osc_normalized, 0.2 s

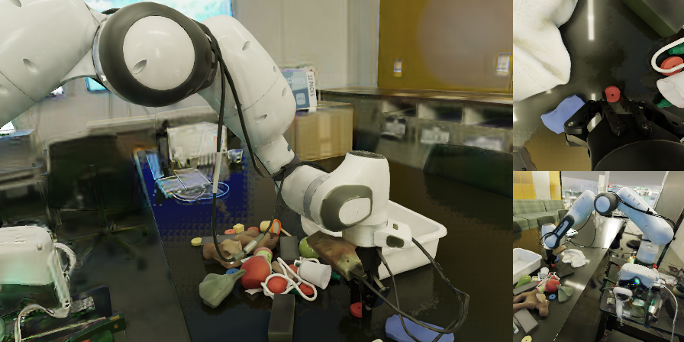R 691 59 13, 0 0 -100, 0 100 0, 34. Camera 268 -431 528, 36 89 -30, 92 -39 -7

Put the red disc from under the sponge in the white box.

[0.000, 0.000, 0.000, 0.000, 0.000, 0.000, 1.00]
